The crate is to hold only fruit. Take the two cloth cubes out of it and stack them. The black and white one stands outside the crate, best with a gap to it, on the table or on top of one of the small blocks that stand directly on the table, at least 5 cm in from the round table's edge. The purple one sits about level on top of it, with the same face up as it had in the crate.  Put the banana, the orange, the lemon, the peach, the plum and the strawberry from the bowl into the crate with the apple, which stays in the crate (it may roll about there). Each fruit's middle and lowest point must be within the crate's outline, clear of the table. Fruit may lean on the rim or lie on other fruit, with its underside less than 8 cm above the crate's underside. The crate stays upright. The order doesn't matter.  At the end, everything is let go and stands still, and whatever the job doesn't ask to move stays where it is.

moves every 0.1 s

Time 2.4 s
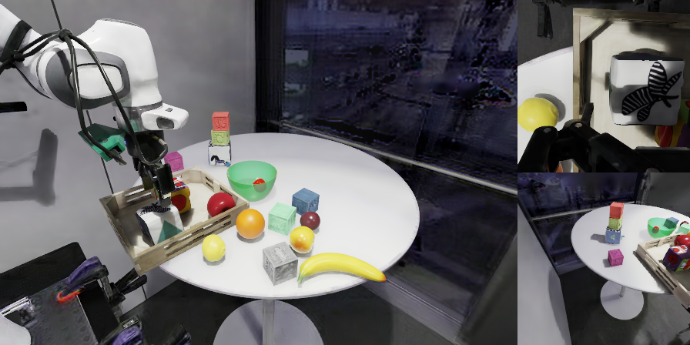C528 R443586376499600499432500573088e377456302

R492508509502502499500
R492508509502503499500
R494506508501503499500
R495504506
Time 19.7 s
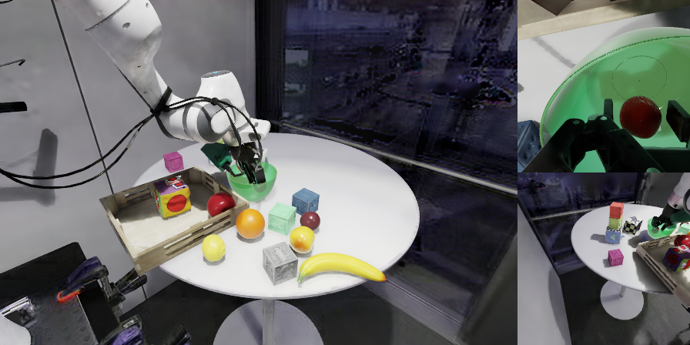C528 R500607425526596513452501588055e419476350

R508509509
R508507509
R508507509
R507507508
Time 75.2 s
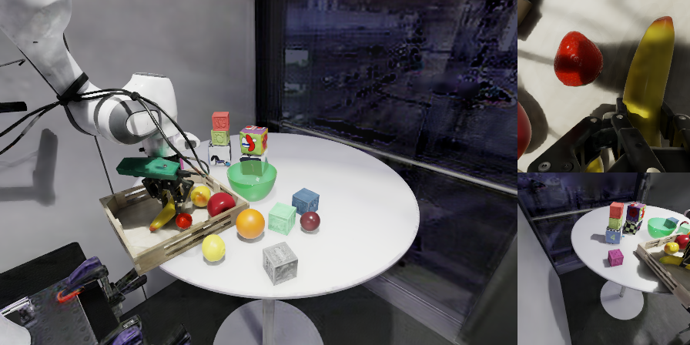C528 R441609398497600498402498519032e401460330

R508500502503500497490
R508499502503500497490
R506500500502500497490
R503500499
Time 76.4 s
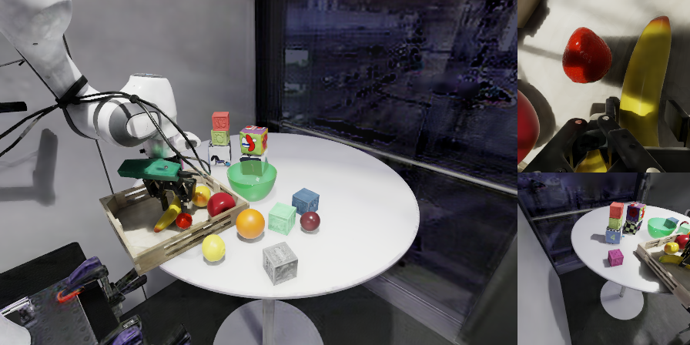C528 R443609398500600500402500519052e402460329

hold
hold
R506477498500500500536
R512455495500500500536
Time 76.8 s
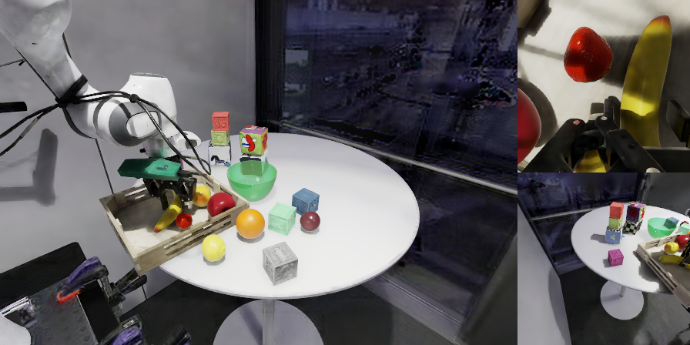C528 R444608398500600500402500519060e400459328

R529444488500500500533
R542440482499499501524
R547453479499498501514
R547469479499498502505
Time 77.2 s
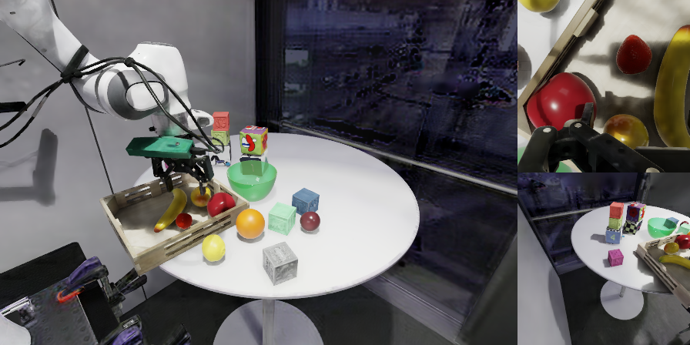C528 R455594394503600500402503521088e393457322

R543483482500498503500
R528493489500497504500
R529496490500497504500
R532497491499497505500
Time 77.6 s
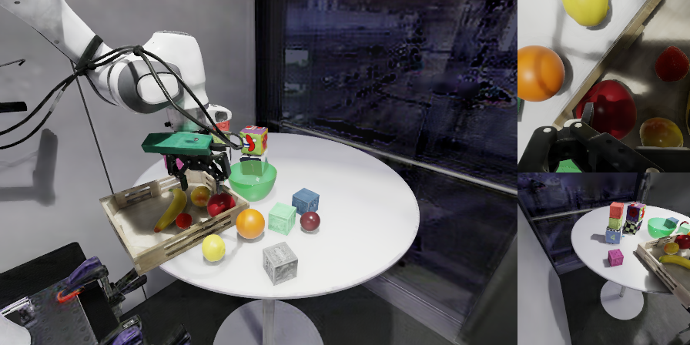C528 R467589388504600501402504521088e394457320

R539497490499497505500
R532499493499497505500
R535500492499497504500
R536501491499496504500
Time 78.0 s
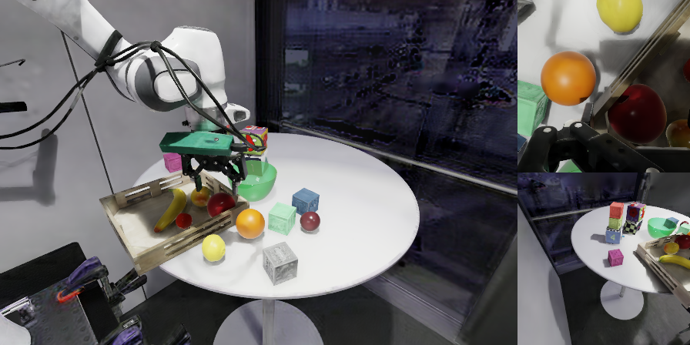C528 R477588384503600501402503522088e398457321

R537500491499496504500
R534500491499496504500
R530503493499497504500
R525506495498497503500
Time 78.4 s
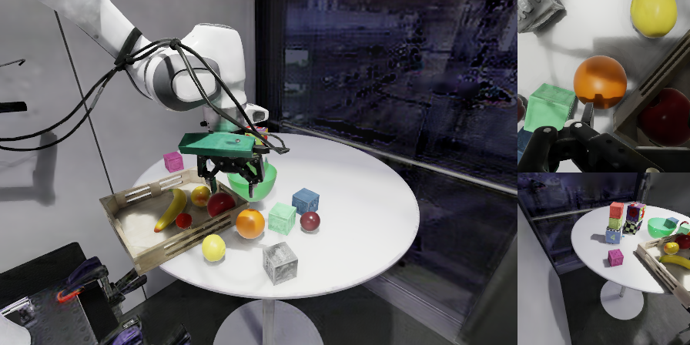C528 R487587380503600501402502522088e403458321

R520508497498496503500
R516508498499496503500
R514507499499496504500
R513506499499497503500
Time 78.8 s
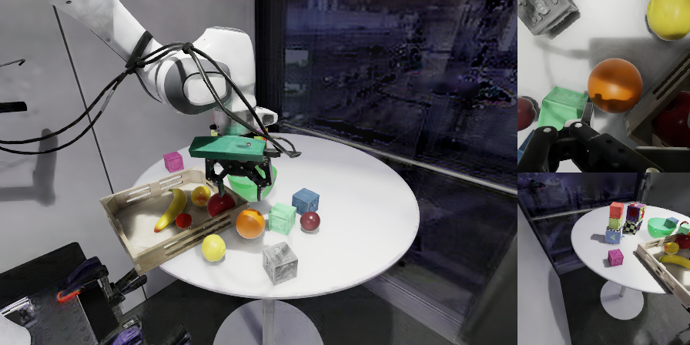C528 R491588379503600501402502522088e406459322

R513505499499497503500
R512505498499497503500
R512505498499496503500
R509505499499496503500
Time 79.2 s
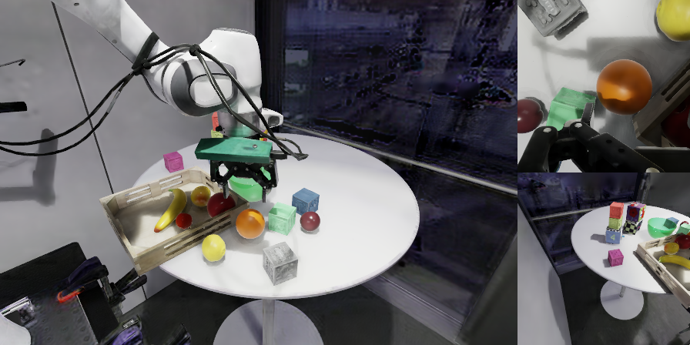C528 R494589378503600501402502522088e408460322

R507505500499496503500
R504504501499497503500
R503503501499497503500
R503503501499497503500
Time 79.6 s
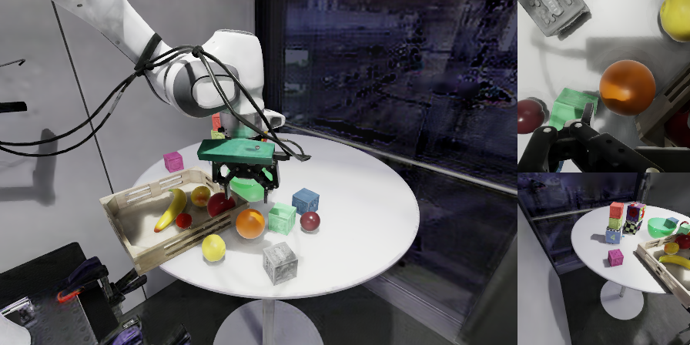C528 R494589378502600501402502521088e409460322

R503503501499497503500
R503503501499497503500
R502503501
R501502501
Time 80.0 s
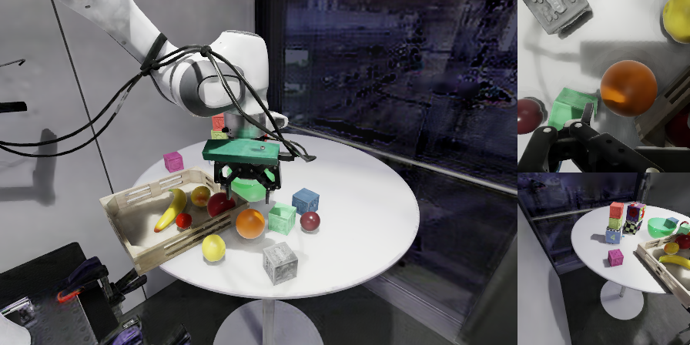C528 R495590378500600500402500519088e411461323

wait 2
R499498500
R499498500
R498498500
R498499500
R498499500
R498499500
R498499500
R499511499
R500523497
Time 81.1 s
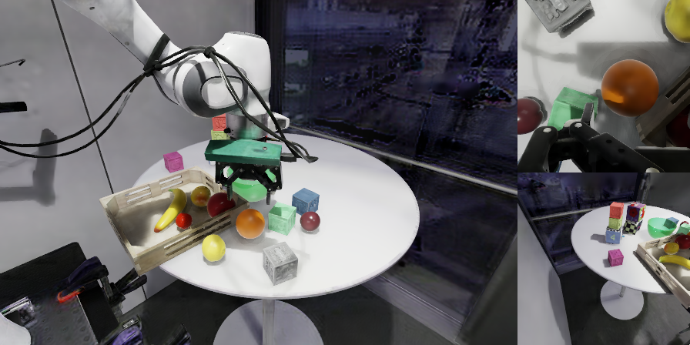C528 R495591378499600499402499518088e412461323

R500523498
R501530498
R503531500
R504531500
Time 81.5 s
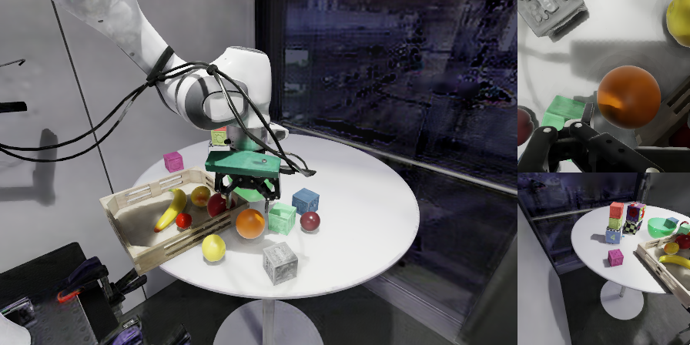C528 R494597378497600499402498518088e415463324

R504525500
R504522500501501497500
R504519500501501497500
R503517500500501497500
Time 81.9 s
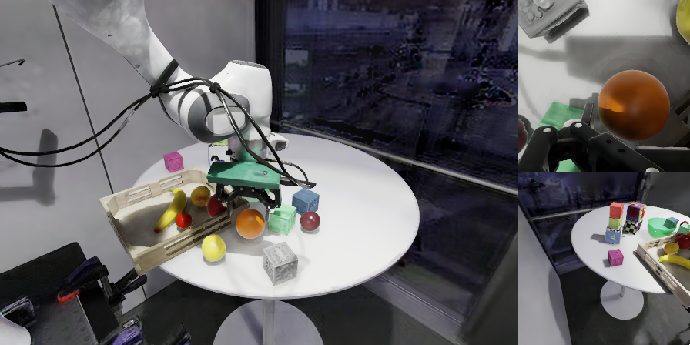C528 R495602377497600500402497518088e418465325

R503517500
R502517501
R502517502500501497500
R502517502501502497500
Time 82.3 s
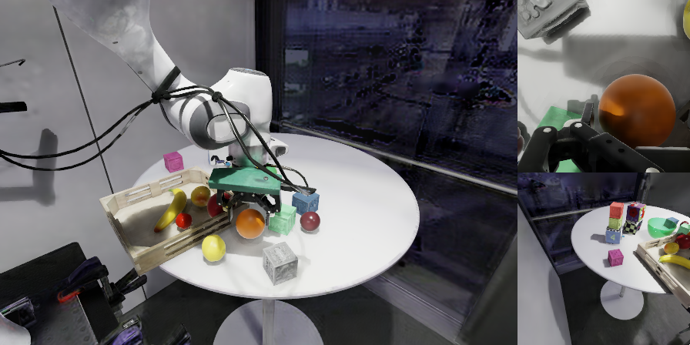C528 R495605377497600500402498517088e420466326

R502514502501502497500
R502511501500502497500
R502508501500502497500
R502506502500502497500
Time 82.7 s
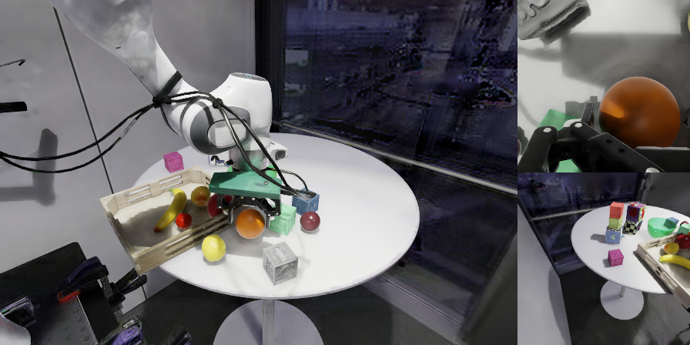C528 R495607377498600500401498517088e421466326

R502505502500502497500
R501505502500502497500
R500505501
R499504501
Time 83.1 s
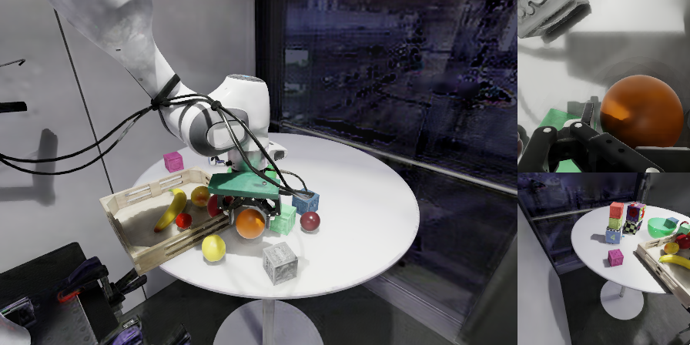C528 R495608378500600500402500518088e421466327

R500503500
hold
hold
hold
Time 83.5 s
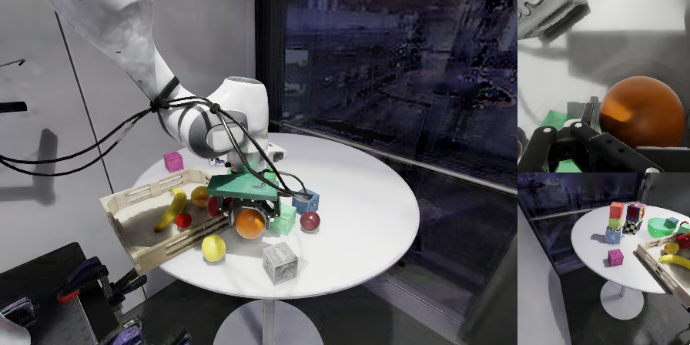C528 R495608378500600500402500519088e422467327

hold
R500499500500500501460
R500499500500500501460
R500499500500500501460
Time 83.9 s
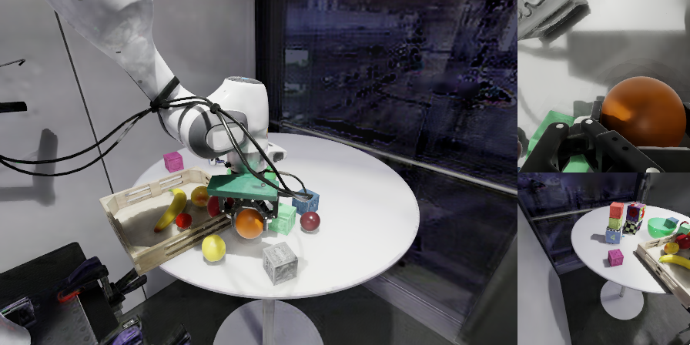C528 R495608378500600500402500519072e422467327

R500499500500500501460
R499500500500500501460
R499500500500500501460
R499500500500500501460
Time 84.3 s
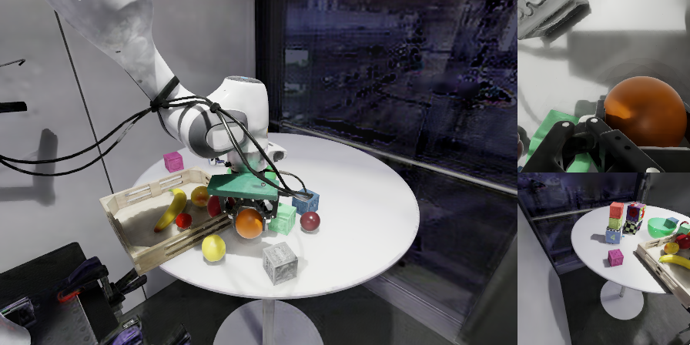C528 R495608378501600500402501519068e421466327

R498478500
R496457501
R484442503500505501490
R471433506501510500490
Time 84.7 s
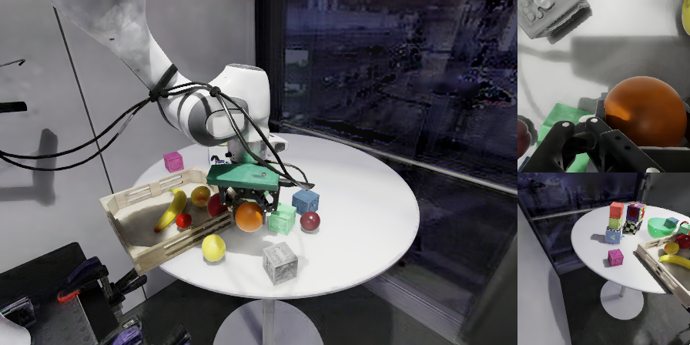C528 R495601378500600499402500521068e417464326

R457444508501516500490
R447459507501519500490
R448475504500517500490
R446486502500518500490
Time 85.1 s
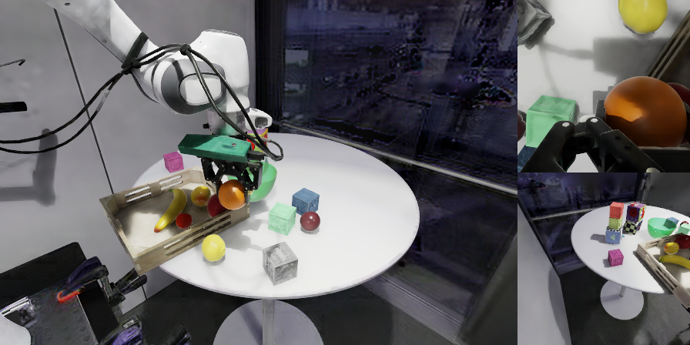C528 R484589382500600500407500536068e404459322

R446492502500519500490
R451494502501518500490
R450496503501519500490
R449497504501520499490
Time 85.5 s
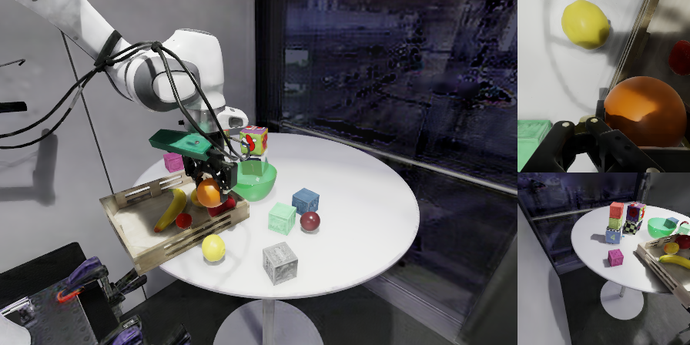C528 R471589384499600499415500552068e397457321

R455497504501518499490
R453498505501518498490
R452499506502519498490
R457499505502518498490
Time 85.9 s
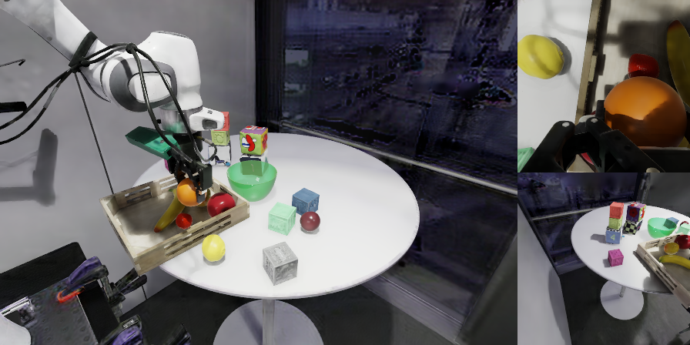C528 R458590386498600498425499566068e390456319

R455499505502518497490
R454499504502519497490
R459499504502518497490
R457501504502519497490
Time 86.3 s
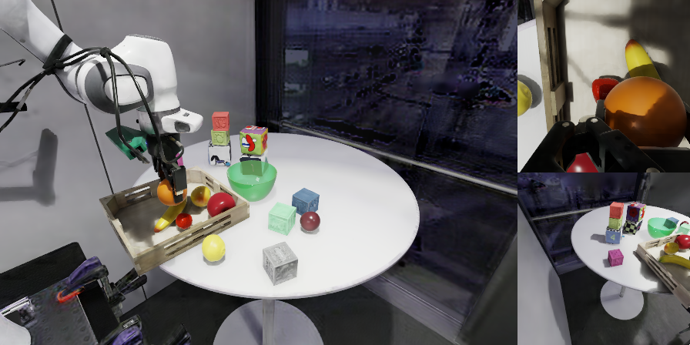C528 R445591389498600498438500578068e384456318

R456502504502520497490
R460503503501518497490
R460508503501518497490
R462511503501518497490
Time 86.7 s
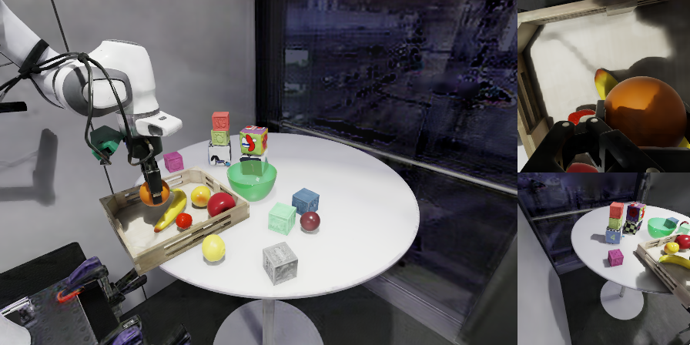C528 R433594391498600498452501588068e379456317

R465513503502518498490
R475517501502513498490
R484518500502509498490
R491519500502506498490
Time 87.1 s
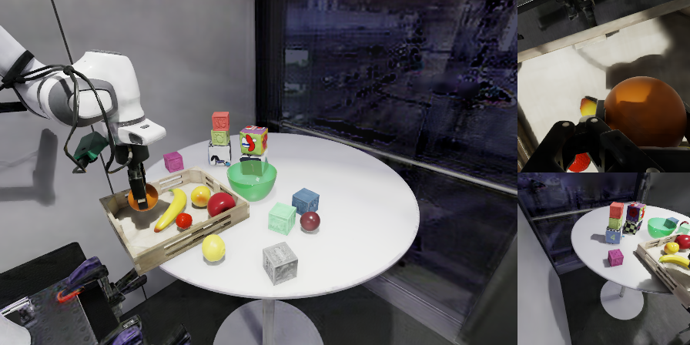C528 R426598392499600499462501593068e377456317

R494519500502505499490
R496518501501503500490
R498516501
R499514501
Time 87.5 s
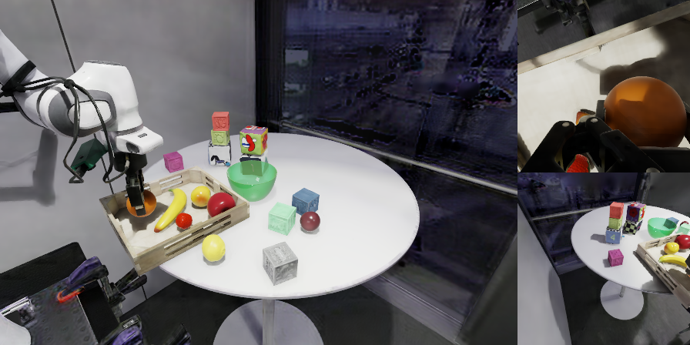C528 R424603392499600499465500594068e381456320

R500513501500502499490
R500512501
R500511501
R500508500
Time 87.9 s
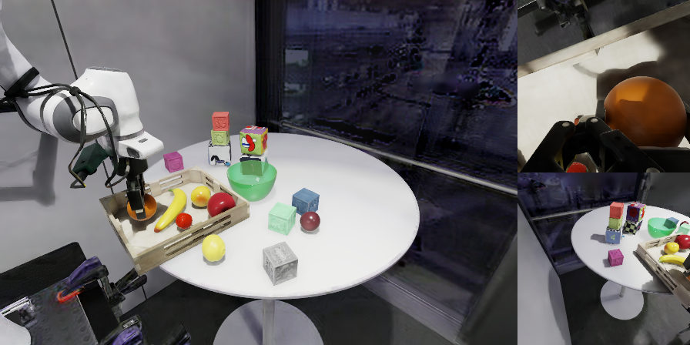C528 R423606392499600499467500594068e384456322

R501505500
R501503500
R502502500
R502501500
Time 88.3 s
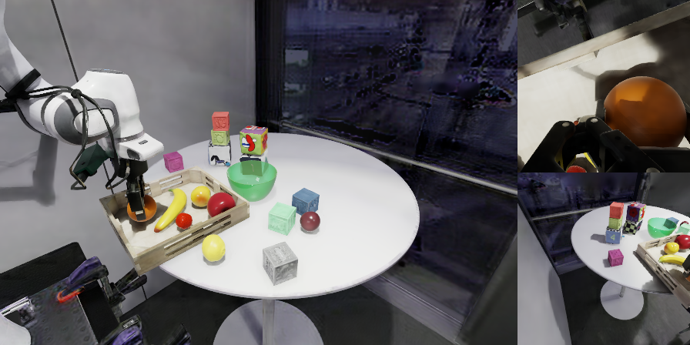C528 R423606392499600499467500594068e385457323

R502501500
R502501500
R501501499
hold
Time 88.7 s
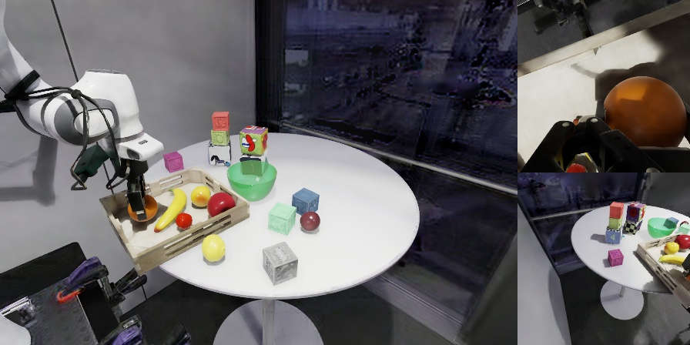C528 R424606392500600499467500594068e385457323

hold
R500500500500500500520
R500500500500500500520
R500500500500500500520
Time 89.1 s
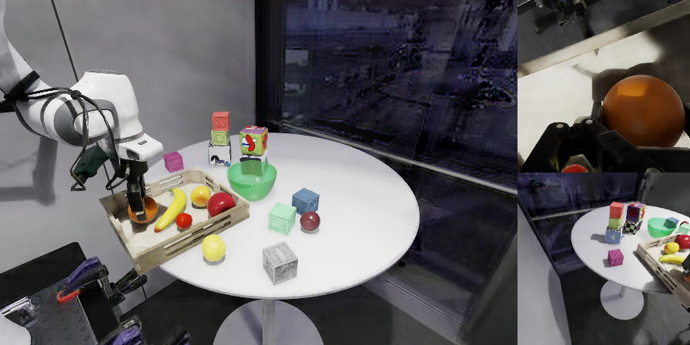C528 R424607392500600500467500594079e385457323

R500500500500500500513
hold
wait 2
R503479498
R506459496
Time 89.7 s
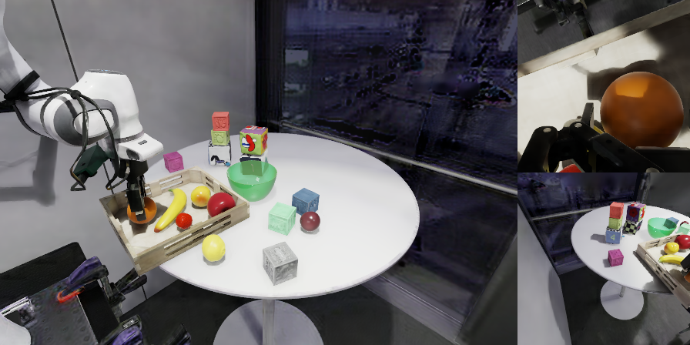C528 R424606392500600499468501595088e383457322

R518445488500503500500
R528435482501505500500
R534446477501507500500
R535461474502507501500
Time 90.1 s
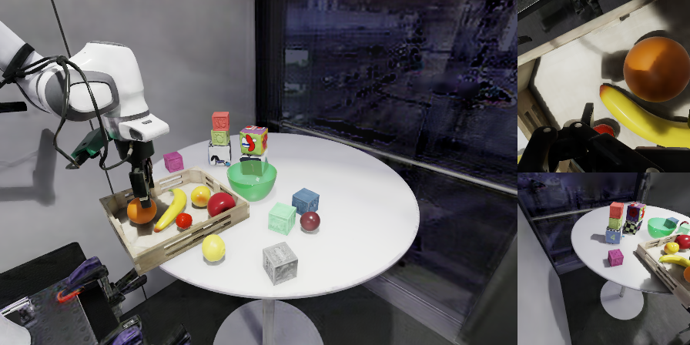C528 R434592387502600499475502597088e373456315

R532476475501507502500
R532489474501507503500
R533497474501507504500
R533500475500506503500
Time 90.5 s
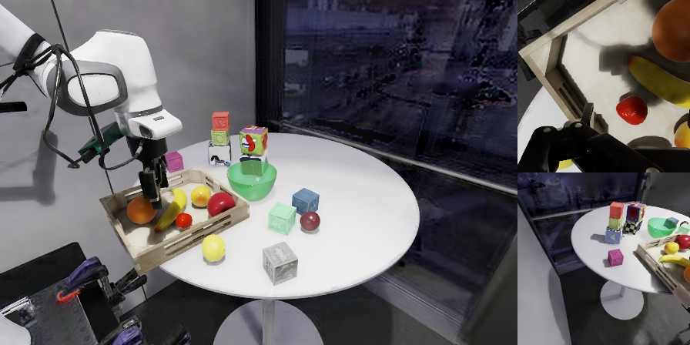C528 R445589380503600500485501599088e371456313

R535503474500506503500
R537505476500506503500
R537505479501506503500
R540505481502506502500
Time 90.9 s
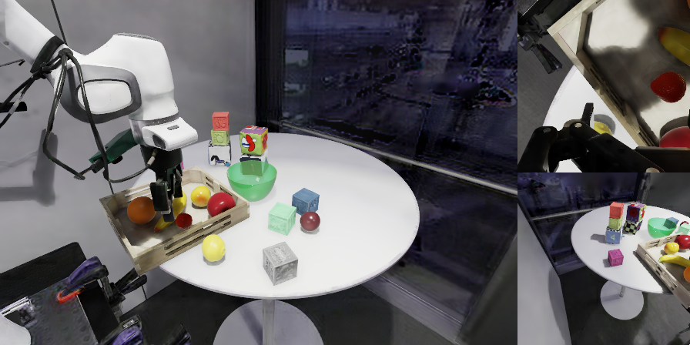C528 R455591371502600499495501600088e375456315

R541506482502506502500
R540506483502505502500
R530504489501503503500
R526503492501502502500
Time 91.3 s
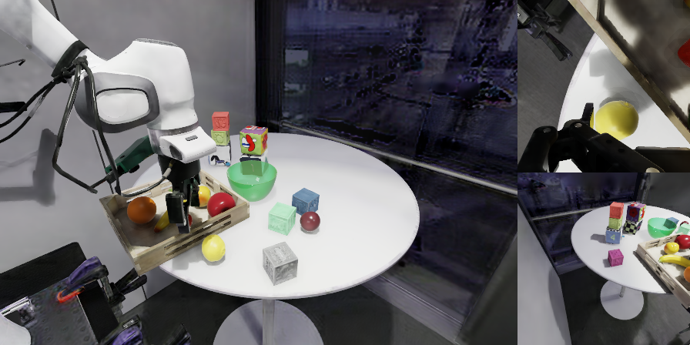C528 R464592364502600499503501600088e382456316

R523502495501502502500
R522502495
R520501495501502502500
R518501496
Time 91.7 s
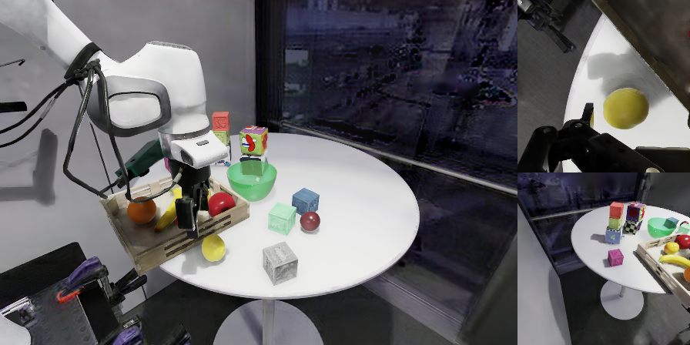C528 R469593362501600499506501600088e386456317

R516501497501501501500
R515501498
R514500498501501501500
R513500497
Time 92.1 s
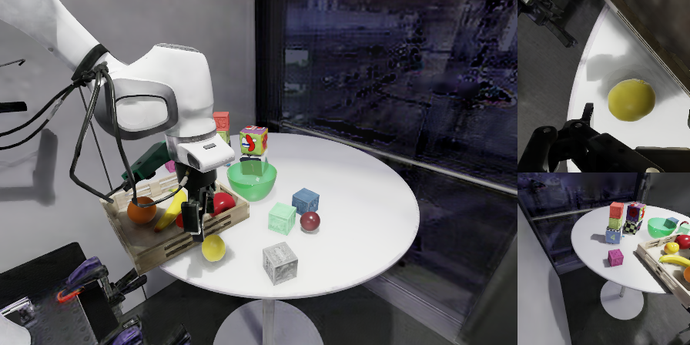C528 R472594360501600499508501600088e389456317

R512500498
R510500499
R508499501
R506499502
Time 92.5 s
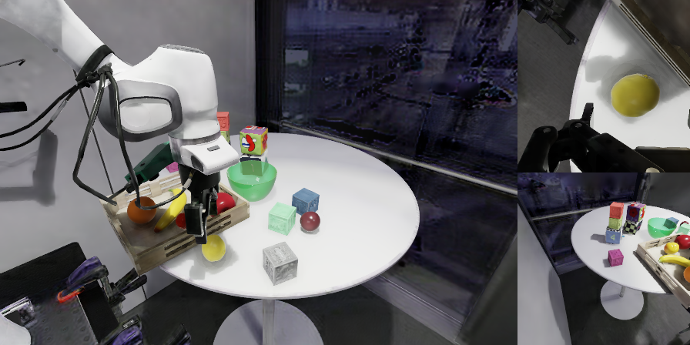C528 R474594359501600499509501600088e391456317

R505498502
R505498502
R505498502
R504499502
R502500501
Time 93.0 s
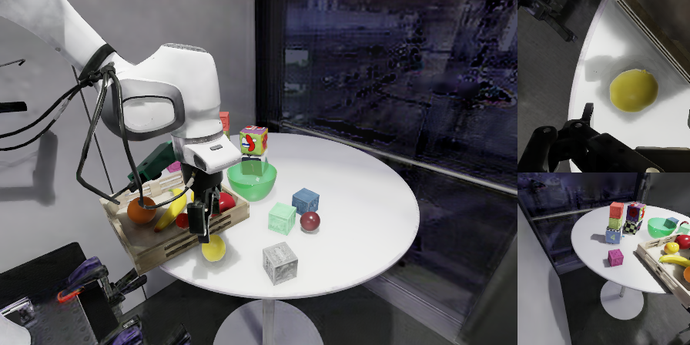C528 R475594359501600500509500600088e391456317

hold
hold
R498499501
R498499501
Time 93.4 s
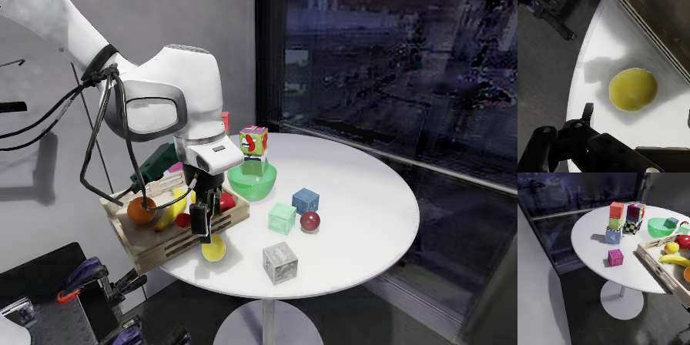C528 R476594360500600500508500600088e392456317

R498498500
R498499500
R498499499
hold
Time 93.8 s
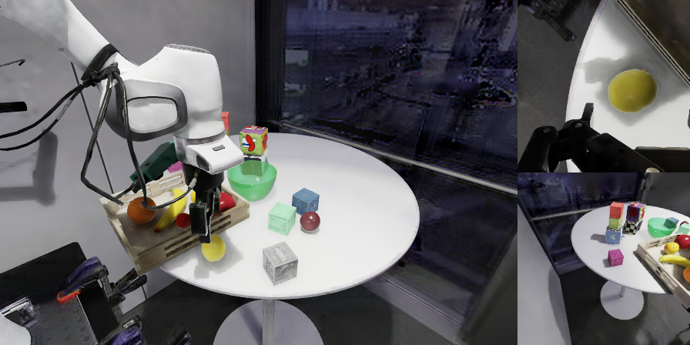C528 R475594360500600500507500600088e392456317

hold
hold
hold
R500511500500501500489
R500521500500501500489
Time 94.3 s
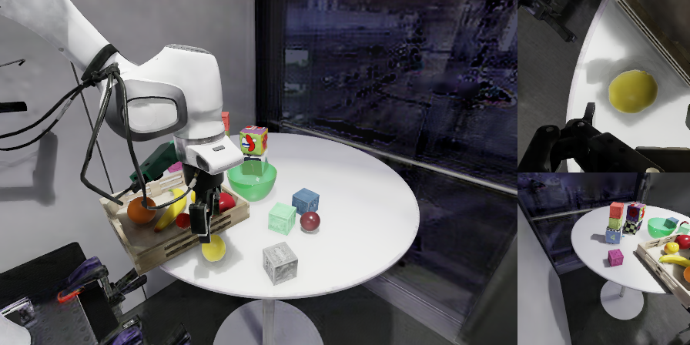C528 R475594360500600500507500600085e392456317

R500528501500501500492
R501526501
R502527501
R503524500501503498500
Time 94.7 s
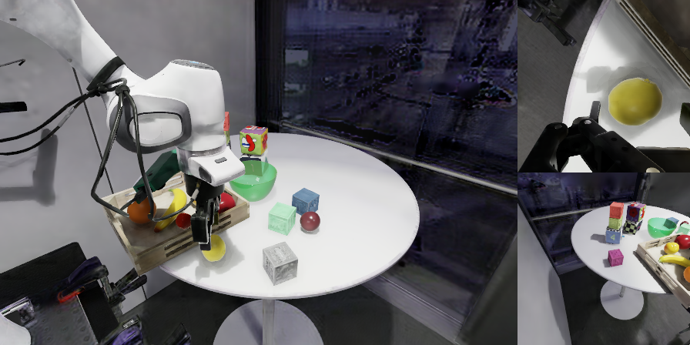C528 R474600360498600500506501600077e398457318

R503522500501503497500
R503520499501503497500
R502519499500503498500
R502517499500503498500
